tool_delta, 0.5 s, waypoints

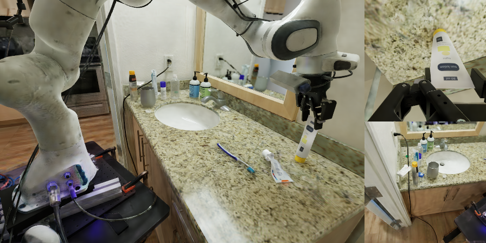R 416 243 514, 26 96 0, -2 0 100, 58. Camera 392, 1 43 90, 100 -2 0

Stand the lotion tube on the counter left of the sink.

R533497416500501500460
